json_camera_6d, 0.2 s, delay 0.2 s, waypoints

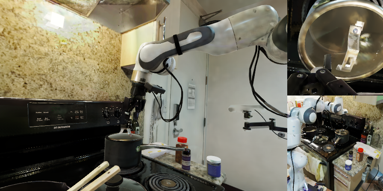R -56 107 671, -23 97 5, -50 -8 -86, 67. Camera 360, 5 -100 3
{"arm": {"position": [-0.056, 0.107, 0.671], "rotation": [0.833, 0.226, -0.506, -0.502, -0.076, -0.861], "gripper": 0.067}}

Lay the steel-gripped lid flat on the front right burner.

{"arm": {"position": [-0.057, 0.106, 0.680], "rotation": [0.830, 0.228, -0.509, -0.510, -0.059, -0.858], "gripper": 0.068}}
